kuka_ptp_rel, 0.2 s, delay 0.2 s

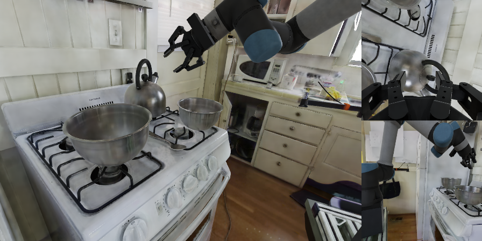R joints -216 -76 114 -172 -65 -116, 656 -191 273, 77 -4 -64, 64 2 77, 50. Camera 406 381 340, 31 -86 -41, -93 -37 6

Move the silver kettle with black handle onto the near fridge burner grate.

PTP_REL {A1 -0.18, A2 0.99, A3 -2.12, A4 1.44, A5 0.41, A6 -0.67}
